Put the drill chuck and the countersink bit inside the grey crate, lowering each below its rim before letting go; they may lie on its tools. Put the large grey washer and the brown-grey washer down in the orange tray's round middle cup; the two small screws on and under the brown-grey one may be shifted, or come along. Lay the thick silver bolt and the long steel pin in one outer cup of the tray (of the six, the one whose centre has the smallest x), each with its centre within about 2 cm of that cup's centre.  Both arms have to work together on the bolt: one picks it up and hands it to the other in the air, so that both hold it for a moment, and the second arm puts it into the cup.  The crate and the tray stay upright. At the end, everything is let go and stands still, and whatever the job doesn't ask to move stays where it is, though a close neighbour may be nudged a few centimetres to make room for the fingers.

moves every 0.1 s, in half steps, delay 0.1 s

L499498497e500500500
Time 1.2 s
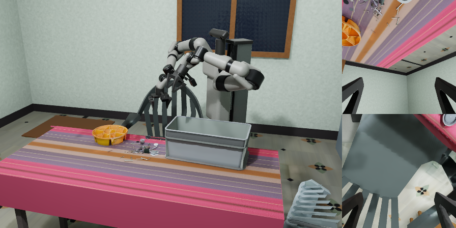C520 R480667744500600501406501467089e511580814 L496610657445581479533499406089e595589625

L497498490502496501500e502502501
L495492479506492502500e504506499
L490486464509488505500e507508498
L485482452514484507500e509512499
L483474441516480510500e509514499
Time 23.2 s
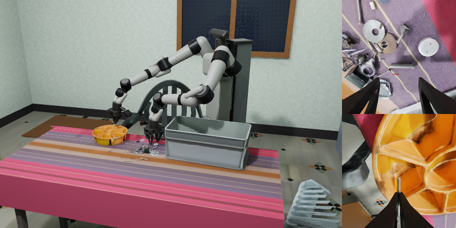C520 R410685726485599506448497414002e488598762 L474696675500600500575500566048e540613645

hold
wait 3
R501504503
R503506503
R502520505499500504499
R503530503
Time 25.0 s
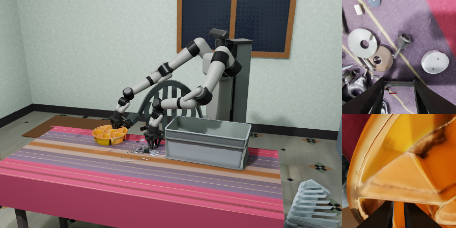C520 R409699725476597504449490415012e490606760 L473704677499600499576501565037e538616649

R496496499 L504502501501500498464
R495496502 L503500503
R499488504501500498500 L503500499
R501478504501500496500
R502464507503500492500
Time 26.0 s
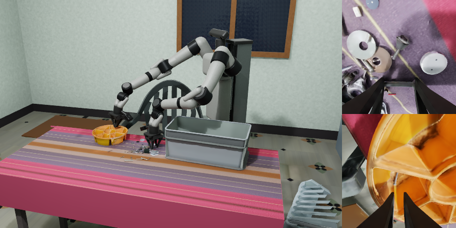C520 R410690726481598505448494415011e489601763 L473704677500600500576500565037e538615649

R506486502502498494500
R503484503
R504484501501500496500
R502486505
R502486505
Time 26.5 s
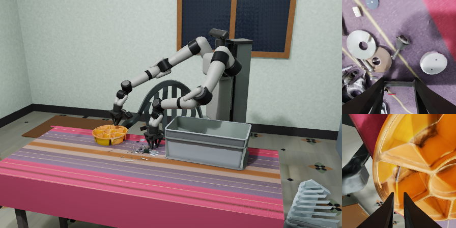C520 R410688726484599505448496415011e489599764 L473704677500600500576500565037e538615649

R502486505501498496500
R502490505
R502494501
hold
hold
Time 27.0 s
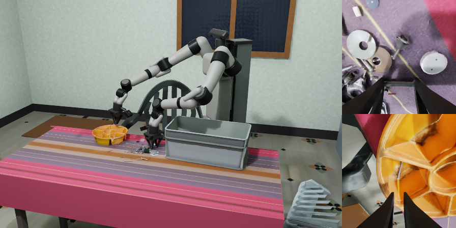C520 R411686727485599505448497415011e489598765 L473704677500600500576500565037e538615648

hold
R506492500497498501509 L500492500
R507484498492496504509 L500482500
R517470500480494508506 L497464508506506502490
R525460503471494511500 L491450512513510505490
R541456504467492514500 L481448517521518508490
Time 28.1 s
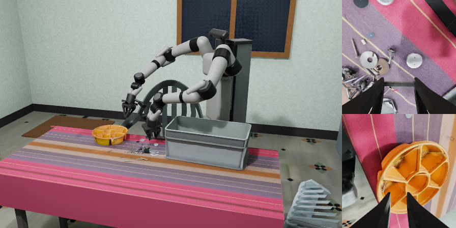C520 R431671721474588459466452419019e497586796 L470690683498596527591490541037e542605641

R536476500478496507500 L481464510516514508490
R537480497480496508500 L484468514517516506490
R549476488472494511500 L484462522523522506490
R550486491478492507500 L482466515519516507490
R543490494480494508500 L485474505517512506490
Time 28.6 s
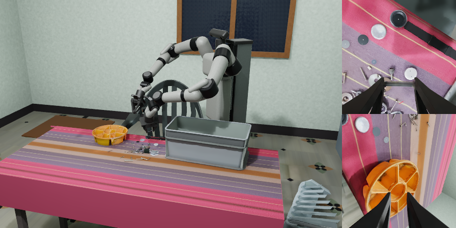C520 R443663717472574439476433430019e503582805 L466681688499590543597490524037e544603638

R553488488473494509500 L487472512521518506490
R559494483477492504500 L485472512519516507490
R557498484479494505500 L486476510517516506490
R557486483473494509500 L488476515523520506490
R556492486477494504500 L488480509519514505490
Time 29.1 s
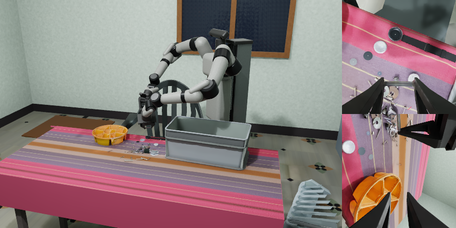C520 R455659713471557423486418445019e506583809 L464676690504582557599491506037e545605638

R544504478482494504500 L488478515521518506490
R533504467482496508500 L487474523525524507490
R529508472488496504500 L488480517519516507490
R519514466492496497500e494540498 L491484514515512505490
R498514470e491542497 L493484514515512505490
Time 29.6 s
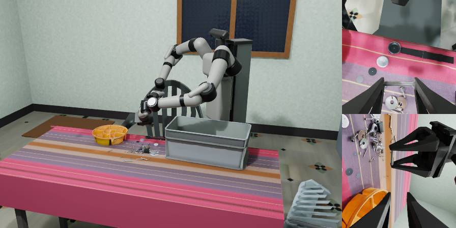C520 R462659707472546416492411454019e506587809 L463673692511573568599495490037e543609640

R499522472 L488482510515512505490
R506524477 L491482512513510505490
R497514484 L492486510511506504490
R494508487 L490484509513508505490
R493510489 L490484509513510505490e481500517
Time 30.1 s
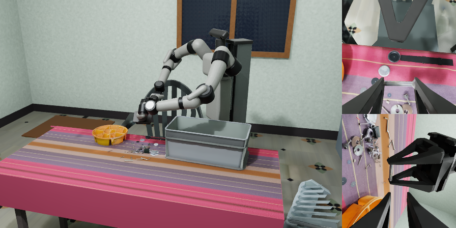C520 R462662701473546415491411455019e505593808 L461671693515566573598499481037e540611643

R495510490e500526500 L491484512513510505490e479496518
R495510490e501526503 L491482512511510504490
R503512491 L490480511511510504490
R506512496 L490480511511508504490
R503506497 L491484512511508504490
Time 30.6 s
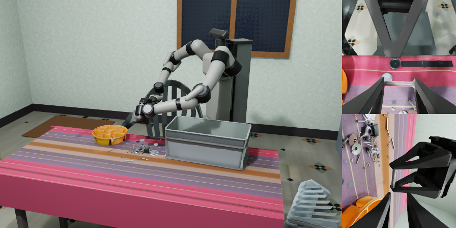C520 R461663699472545415491411455019e504596807 L460668694520560577596502473037e537612646

R502504501 L495490509509504503490e487494512
R502504501 L494492506505502504490e492490505
L493492502
L490488505
L490488503
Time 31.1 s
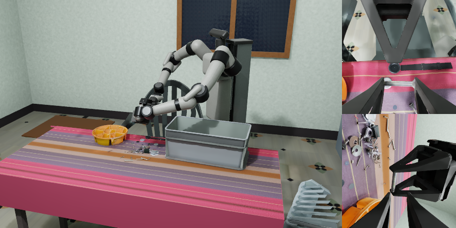C520 R461664699473546415491411455019e504597807 L461669695523558579595503470037e535612648

L490490503
L491492501
L495494502
L497498501
hold
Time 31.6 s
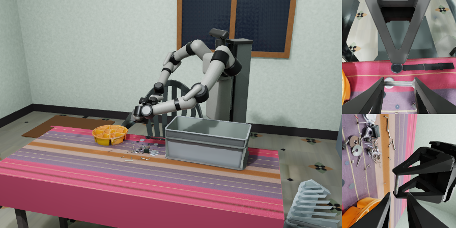C520 R461664700472546415491411455019e504597807 L460668695521558579596504471037e535612648

hold
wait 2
R497506490
R496512482
R497508486
R494506487
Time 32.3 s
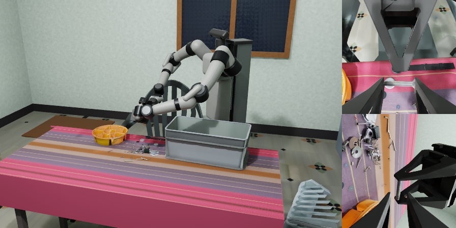C520 R461665697473546415490411455019e503599806 L460668695521557579596505471037e535612648

R491506488
R493506485
R497506486
R493504491e501520498
R493504495e504518501
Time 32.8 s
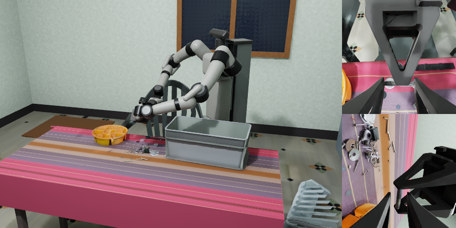C520 R459667695472546416491411455019e502601804 L460667695521557579596505471037e535612648

R500504494
R503504491
R502502488
R501500492497498501481
R498500499499500502481
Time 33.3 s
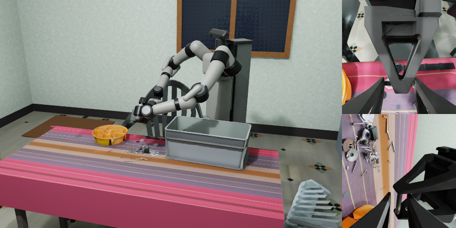C520 R459668693472546415491411455008e502604803 L460667695521557579596505471037e535612648

R497500501500500500493
R497500501500500500495
R497498501500500500495
R497500501500500500495
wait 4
L500500500500500500514
L500500500500500500514
L500500500500500500513
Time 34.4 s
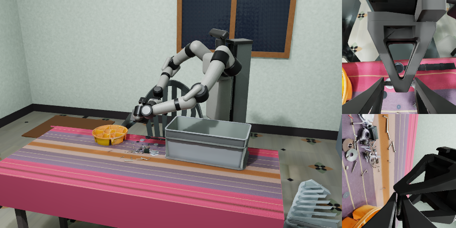C520 R459668693472546416491411455005e502604803 L460667695521557579596505471047e535612648

R503496497
R503496497
R503496499
R503496499
R506492506
R507490515
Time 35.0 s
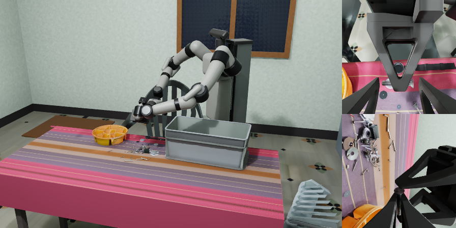C520 R459668693472546415491411455005e503603804 L460667695521557579596505471049e535612648

R501490532503504497496
R495490543506508494496
R475500544513514488496 Le493484502
R458514538519520483496 Le492480504
R445518533522526480496
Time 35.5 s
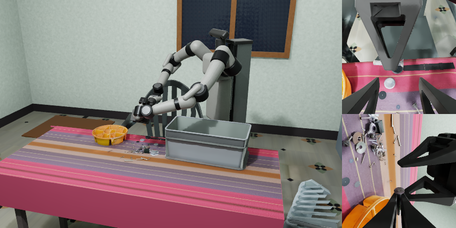C520 R457667701470554421479416450005e504599807 L460668695522558579595505470049e534611648

R435516532524528481496 L497496501
R434518529524528481496 L500504500496496499476
R438518524522526480496 L501510496490492498476
R441518523522526480496 L505518493480486497487
R440516525523526478496 L507524486471482498500
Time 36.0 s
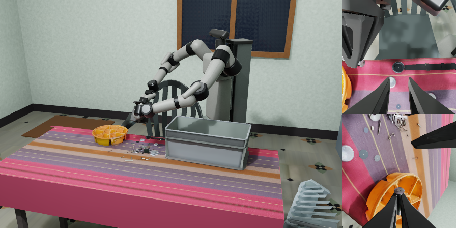C520 R441673709465574443452434442005e501598803 L460669697517562576597503476024e535607647

R441516523523528478496 L508528479465480498500e515444478
R441516523522528480496 L508530477463478497500e510444484
R443516522522526480496 L506526477463478497500
R443516522523526478496 L506524479465478498500
R441514521521526478496 L508528479462478499500
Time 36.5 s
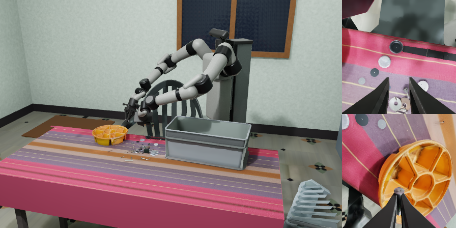C520 R426678717470590468428457445005e496600794 L461676694507582557600495495024e537597644

R443514517520526480496 L509530480463478497500
R446516519520526480496 L508530479463480497500
R447516517523526478496 L505530481462480499500
R453518513519522482496 L508528490464482500500
R462520505516518486496 L509528493465482498500
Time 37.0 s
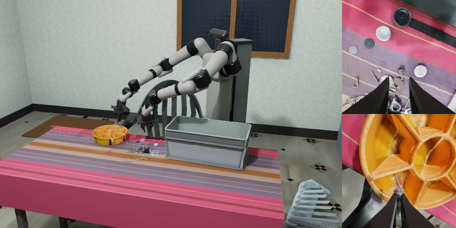C520 R412683724483598492411481459005e491602779 L463684689500596529598495517024e535593646

R482522496508508490496 L509530486463480497500
R497518490504502495496 L509530488465480498500
R501508492 L506530494475488499500
R501504498 L504530495484494498500
L507532486488494498500
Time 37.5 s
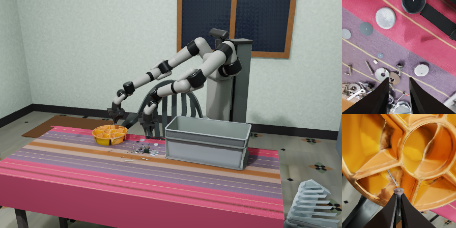C520 R409686723486599496408486462005e489604768 L464690690499600506595499530024e530594653

L506526483490494498500
L505518487492496499500
L503516491494500500500
L503516491
L503518486
